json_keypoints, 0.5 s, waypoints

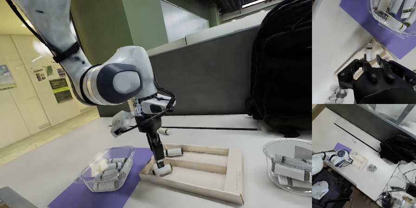R 495 -78 52, 0 0 -100, 74 67 0, 36. Camera 154 -334 341, 82 52 -24, 48 -85 -22
{"arm": {"points": [495.5, -77.5, 172.1, 474.4, -96.4, 52.1, 516.2, -58.8, 52.0]}}

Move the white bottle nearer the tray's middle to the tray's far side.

{"arm": {"points": [494.3, -79.1, 154.2, 473.4, -98.5, 34.3, 513.8, -59.4, 34.2]}}
